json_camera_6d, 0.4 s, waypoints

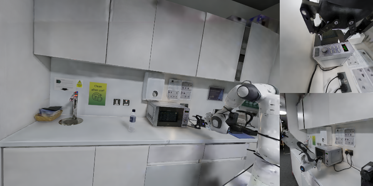R 587 311 1248, -55 -5 83, 16 -99 5, 87. Camera 498, 12 -99 -10
{"arm": {"position": [0.587, 0.311, 1.248], "rotation": [-0.817, -0.165, -0.552, 0.163, -0.985, 0.053], "gripper": 0.087}}

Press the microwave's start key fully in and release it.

{"done": true}
